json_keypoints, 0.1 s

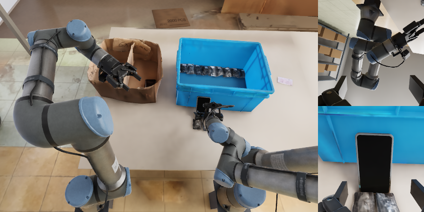R 413 -238 147, 73 -10 -68, -7 -100 6, 87. L 403 136 398, -54 -79 -28, 84 -48 -25, 87. Camera -99 43 1022, 53 -2 -85, 0 -100 2
{"right": {"points": [326.4, -226.6, 228.7, 417.4, -185.0, 143.5, 409.5, -291.6, 150.3]}, "left": {"points": [468.1, 231.6, 431.1, 448.2, 110.4, 384.1, 358.4, 162.0, 411.5]}}

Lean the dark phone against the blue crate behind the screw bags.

{"done": true}
